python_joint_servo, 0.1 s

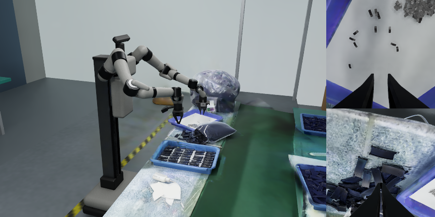R joints -48 32 -58 -95 -51 -51 -73, 413 -42 102, 6 0 -100, -20 98 -1, 2. L joints -35 41 -40 -92 -30 42 -79, 506 249 73, -1 0 -100, -97 -24 1, 17. Camera 906 -1720 836, -32 88 -34, 94 34 0
right.servo_j([-0.832, 0.556, -1.010, -1.662, -0.893, -0.890, -1.279])
right.gripper.move(0.002)
left.servo_j([-0.614, 0.722, -0.705, -1.604, -0.521, 0.739, -1.383])
left.gripper.move(0.017)

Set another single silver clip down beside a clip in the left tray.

right.servo_j([-0.813, 0.720, -0.968, -1.713, -0.958, -0.941, -1.163])
right.gripper.move(0.001)
left.servo_j([-0.615, 0.723, -0.710, -1.610, -0.522, 0.748, -1.380])
left.gripper.move(0.019)
